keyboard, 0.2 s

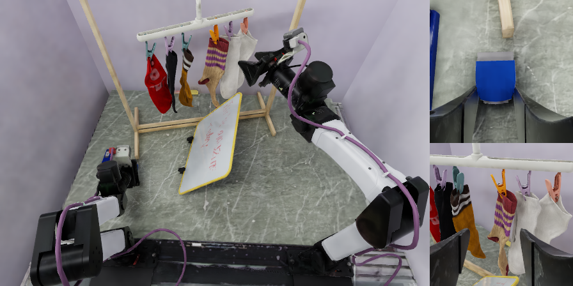R 112 398 564, -62 -25 75, 77 0 64, 61. L -298 810 420, -7 52 85, 100 0 8, 41. Camera 831, 2 82 57, 100 -3 0

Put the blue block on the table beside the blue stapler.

R> x1 L> d1 f1 s1 z15
